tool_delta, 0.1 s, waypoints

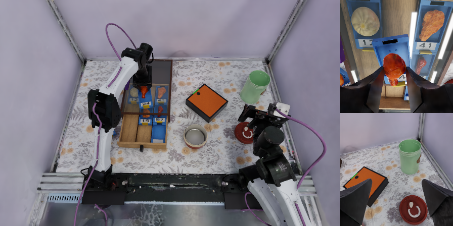R 321 675 395, 23 3 97, 97 10 -24, 87. L -145 823 612, 0 96 28, 100 0 0, 37. Camera 966, -2 87 49, 100 2 0

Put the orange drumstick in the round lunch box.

R500500500 L484552478502501509495
